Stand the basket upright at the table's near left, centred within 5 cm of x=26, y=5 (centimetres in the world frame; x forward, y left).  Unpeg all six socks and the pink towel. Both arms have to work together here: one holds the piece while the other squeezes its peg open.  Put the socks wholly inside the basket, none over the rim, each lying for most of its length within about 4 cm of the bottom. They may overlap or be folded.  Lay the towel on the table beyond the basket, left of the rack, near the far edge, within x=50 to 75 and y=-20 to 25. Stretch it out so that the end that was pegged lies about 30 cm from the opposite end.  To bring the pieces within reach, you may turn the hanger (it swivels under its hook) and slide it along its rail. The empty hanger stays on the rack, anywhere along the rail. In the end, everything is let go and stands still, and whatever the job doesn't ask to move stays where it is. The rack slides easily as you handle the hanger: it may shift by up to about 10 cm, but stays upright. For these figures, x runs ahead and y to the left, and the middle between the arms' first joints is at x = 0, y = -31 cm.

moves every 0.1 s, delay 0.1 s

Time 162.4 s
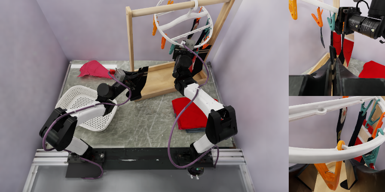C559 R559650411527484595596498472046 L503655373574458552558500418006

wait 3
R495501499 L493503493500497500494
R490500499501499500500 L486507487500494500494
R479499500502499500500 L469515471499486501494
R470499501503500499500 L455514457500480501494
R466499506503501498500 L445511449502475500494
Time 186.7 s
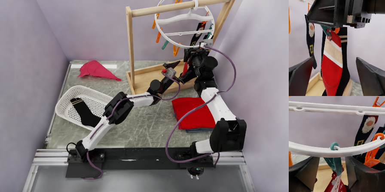C559 R565647409484484597599500516048 L562668395564444552564502423083

R498502498 L516495523499496499500
R499503498 L516500522498497500500
R500503498 L513504519497497501500
R500503498 L509506516497497502500
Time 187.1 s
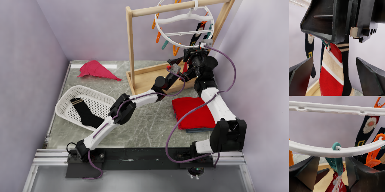C559 R564647408483484597598500518048 L568664401562441552565502424083

R500503499 L504505512497497501500
L500502508498498500500
L498500507498498499500
L497499506
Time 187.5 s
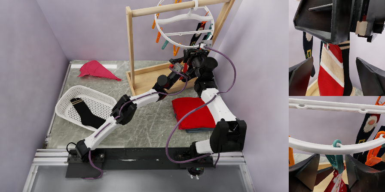C559 R564648408482484597598500518048 L571666403563443553565502424083

L497498505
L496497505499498498500
L496497505
L497498504
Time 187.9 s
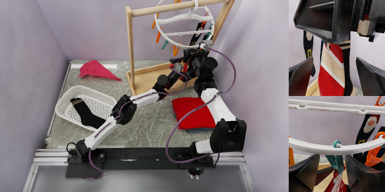C559 R564648408482484597598500518048 L570666403562443554566501425083

L498499503
L498501502
L499501502
hold
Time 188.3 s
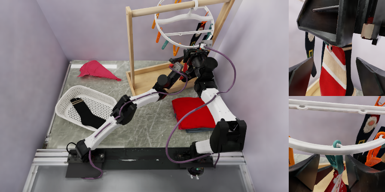C559 R564648408482484597598500518048 L570665404561443555567501426083

hold
hold
hold
hold
L501500499500500500460
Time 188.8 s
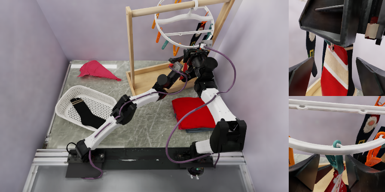C559 R564648408482484597598500518048 L570665405561443555567501426083

L501500499500500500460
L501500499500500500460
L500499499500500500460
L500499499500500500460
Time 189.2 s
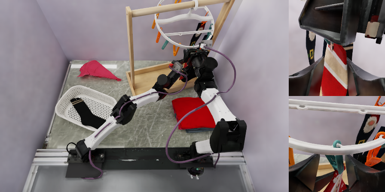C559 R564648408482484597598500518048 L570666405561443555567501426041

L500499499500500500475
L501499498500501500494
L501499498501501500494
L501499498501501500494
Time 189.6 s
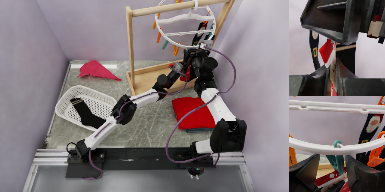C559 R564648408483484597598500518048 L569666405561443556568500426007

L500499498
L501499498
L501499498
L501499498
L500499498
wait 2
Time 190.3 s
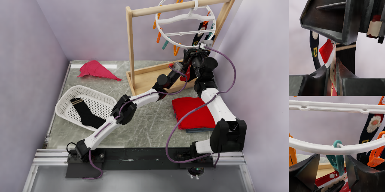C559 R564648408483484597598500518048 L570666405561443555568500426007

hold
hold
hold
hold
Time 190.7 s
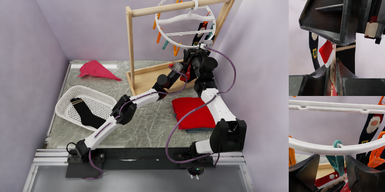C559 R564648408483484597598500518048 L570665404561443555567501426007

hold
hold
hold
hold
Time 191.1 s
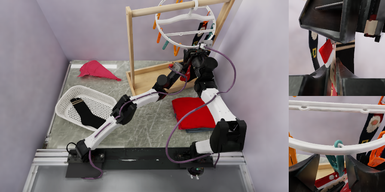C559 R564648408483484597598500518048 L570666404561443554567501426007

hold
hold
hold
R501501501500504500500 L500499501499504500494
R503501502500508500500 L500499501499508500494
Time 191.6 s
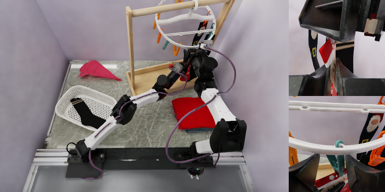C559 R564648408483484597598500518048 L570666404561443555567501426007

R506501503500517500500 L499499500499516500494
R508502504500524500500 L498499501499523500494
R509502504500524499500 L498499501499522500494
R511502504499521498500 L499498499499520500494
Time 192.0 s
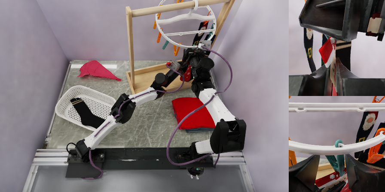C559 R565648408492484598600501509048 L570666404566443548559501419007

R513501504500516498500 L502497497499514500494
R513498503501512498500 L505499494500509499494
R508495502501507498500 L506504496499505500494
R507494503501506498500 L504504498500503500494
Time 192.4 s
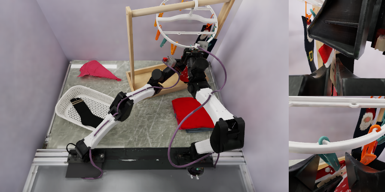C559 R565650408505486599600501495048 L568664405573443539547500412007

R506494503502505498500 L504504499
R505494503502504498500 L503504499
R504493502502503498500 L502503500
R502492501 L501501500
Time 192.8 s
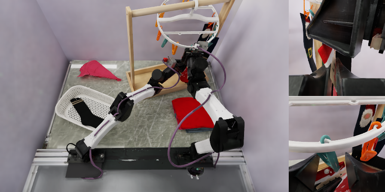C559 R567650409508486599600500492048 L569665405573443537545500411007

R500491500
R499491500
R499492500
R499493500
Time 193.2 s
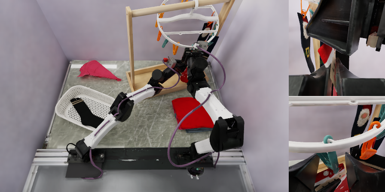C559 R567650409509486599599498490048 L569665404574443536544500410007

R499494500
R499496500
R499497500
hold
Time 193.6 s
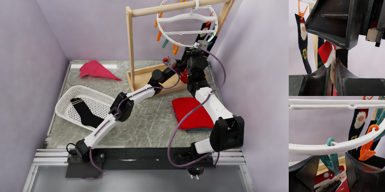C559 R567649409509485598599498490048 L569665404574443536544500410007

hold
hold
hold
R500499500500500501460
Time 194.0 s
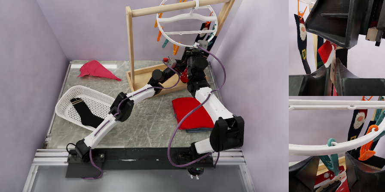C559 R567649409509484598599498490048 L569665404574443536544500410007

R500499500500500501460
R501500499500500501464
R500502500499499500478
R499502500499499500478
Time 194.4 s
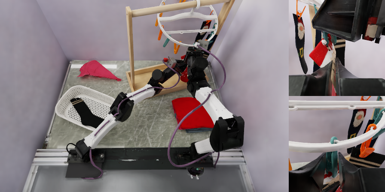C559 R568648409510484598599499489023 L569665404574443536544500410005

R499502500499499500478
R498502500
R499502500
R499502500
R498502500
R498502500
R498502500
R499502500
R499502500
R499502499
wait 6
L498503499
L497507498
L488512495499500501496
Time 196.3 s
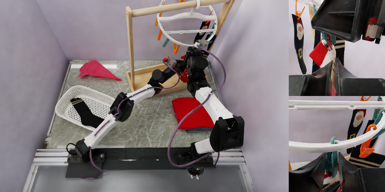C559 R567648409510484598600499490023 L569666404574443536544500410005

L479513492498500503496
L460497487498500506496
L443465482500500505496
L430441475504499502496
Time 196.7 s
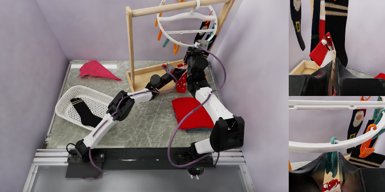C559 R567648409510484598600499490023 L565685403580459543545495411005

L427432470507499499496
R500501500500500500524 L429447463507498498496
R500501500500500500524 L434470459506498499496
R500501500500501500523 L436487458505497499496
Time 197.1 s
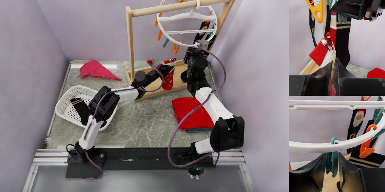C559 R567648409509485598600499491033 L543671397580461546548496413005

R503500500 L435489458505496499496
R504499500 L432484459506495497496
R503500500 L430477458508494496496
R503499500 L433474459509495496496
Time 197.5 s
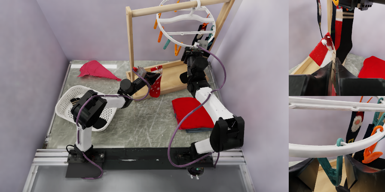C559 R566649409508485599600499492046 L523673385578464551553495415005

R503500500 L438478461508495496496
R502499500 L453483469507497497496
L467489476506498498496
L483493485504500499496
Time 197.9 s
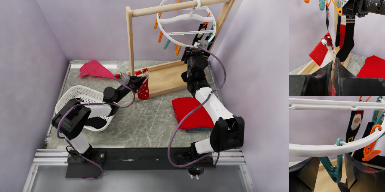C559 R567649409509485598600499490046 L505668376574460554558497419005

L491498490
L495498493
L496498493
L496498493
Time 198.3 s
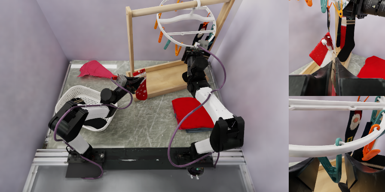C559 R567648409510485598599499490046 L503667375573459554558498419005

L496498493
L496497494
L497495496
L499497498
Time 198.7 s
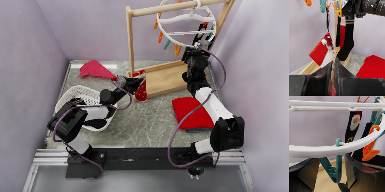C559 R567648409510484598599500490046 L502668373574459553558498418005

hold
hold
L500503501
L500503501
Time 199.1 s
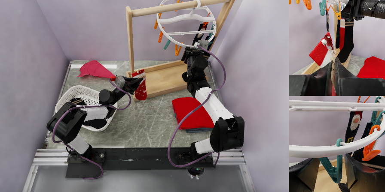C559 R567648409510484598599499490046 L502666373574457552558499418005

L501502501
L501502501
L500502501
L501502501
L500502501
hold
R495501499501501500500 L493507496498496502496
R490500497 L486511491497492503496
R480499494503506499500 L468522478494482506496
R474499491505511499500 L454524470494474507496
R483500494505513499500 L444528469493469508496
